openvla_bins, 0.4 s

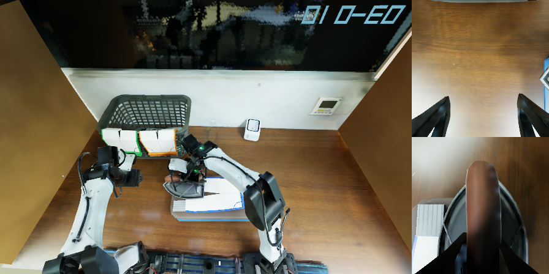R -101 186 776, -48 60 64, -1 -73 68, 29. L -312 178 745, 2 26 96, 100 0 -2, 67. Camera 862, -2 -65 -76

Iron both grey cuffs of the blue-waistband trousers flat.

124 128 128 127 127 128 0 128 128 128 128 128 128 161
